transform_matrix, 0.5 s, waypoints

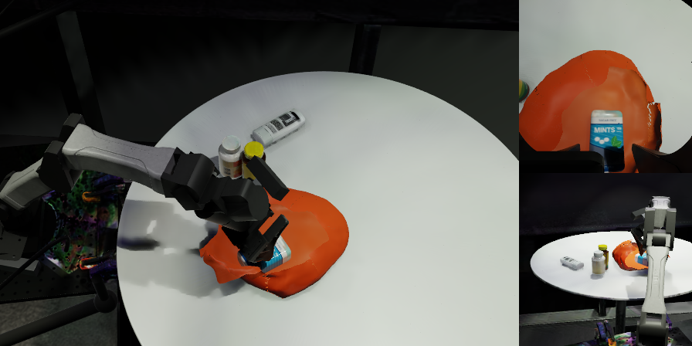R 536 -96 72, 57 27 -78, 58 -80 14, 74. Camera 583 -723 1172, -4 58 -81, 100 8 1
matrix: 0.586 0.579 0.566 0.536 0.529 -0.803 0.274 -0.096 0.613 0.139 -0.778 0.072; gripper: 0.074

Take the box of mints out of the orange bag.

matrix: 0.611 0.572 0.547 0.552 0.550 -0.804 0.228 -0.092 0.570 0.162 -0.805 0.044
